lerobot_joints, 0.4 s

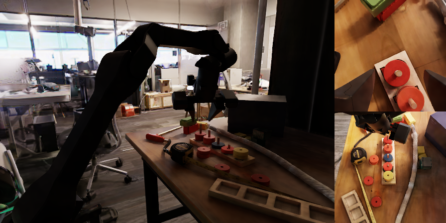R joints 12 128 126 -71 -21 -46, 475 162 84, 22 40 -89, 88 -48 0, 48. Camera 26 -325 249, 54 82 -21, 83 -55 -2
{"j1.pos": 11.9, "j2.pos": 127.5, "j3.pos": 126.4, "j4.pos": -70.6, "j5.pos": -20.6, "j6.pos": -45.7, "grip.pos": 55}

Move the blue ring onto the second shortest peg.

{"j1.pos": 3.1, "j2.pos": 125.1, "j3.pos": 117.8, "j4.pos": -68.9, "j5.pos": -23.6, "j6.pos": -57.2, "grip.pos": 56}
